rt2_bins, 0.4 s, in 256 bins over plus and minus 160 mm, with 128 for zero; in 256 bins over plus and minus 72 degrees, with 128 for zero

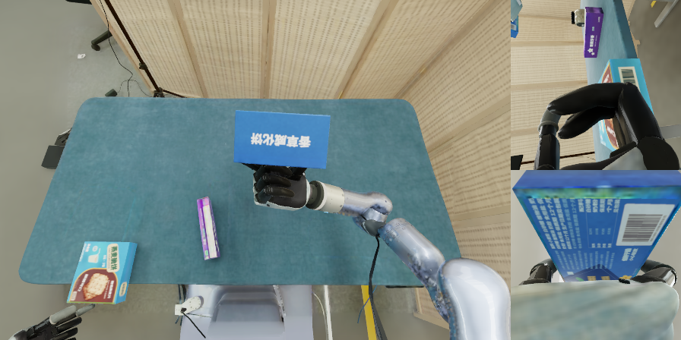R 426 -53 439, 36 2 93, 7 100 -5, 95, tips 2 78 130, -8 161 134, -17 81 89, -32 82 77, -48 76 69. L 122 431 80, 77 -61 -18, -14 11 -98, 76, tips 14 81 130, 28 148 142, 39 79 103, 47 79 80, 67 76 77. Camera 268 -17 741, 36 0 -93, 2 -100 1

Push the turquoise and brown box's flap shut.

0 128 128 128 128 128 128 97 128 128 128 128 128 128 128 128 128 128 128 128 128 128 128 168 125 127 128 128 128 50 128 128 128 128 128 128 128 128 128 128 128 128 128 128 128
